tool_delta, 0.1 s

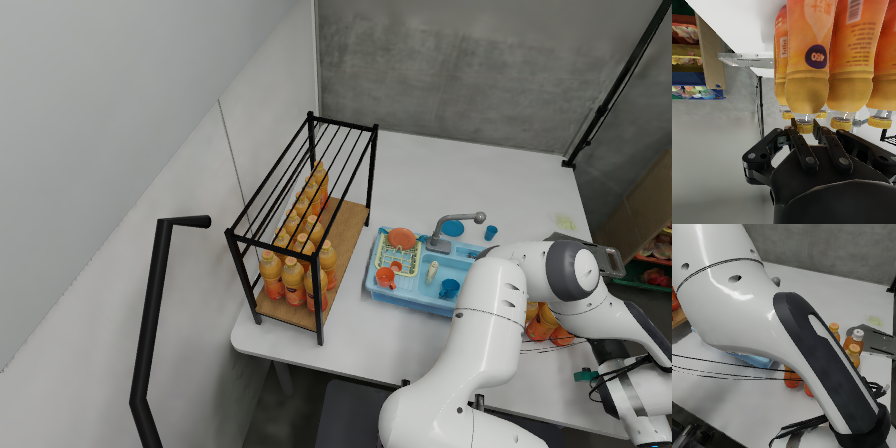R 700 950 512, 8 11 99, -100 0 8, 31. Camera 1152, 0 76 65, 100 0 0

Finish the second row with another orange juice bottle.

R505491497501502500469
